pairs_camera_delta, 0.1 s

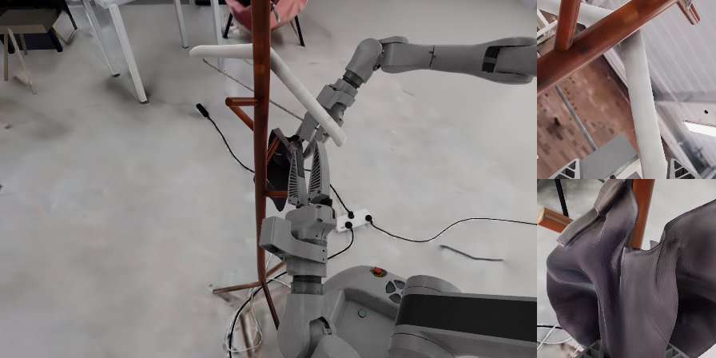R 91 -79 989, -57 79 22, -70 -61 36, 33. L 80 -51 664, 6 -94 34, 59 -25 -77, 54. Camera 1563, 1 -65 -76

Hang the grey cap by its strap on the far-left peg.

R: position x=+19 y=-22 z=+3 rotation rx=-0.2 ry=-0.1 rz=-0.3 grip=-33 | L: position x=+2 y=+20 z=+6 rotation rx=-2.6 ry=-4.4 rz=+4.3 grip=-1
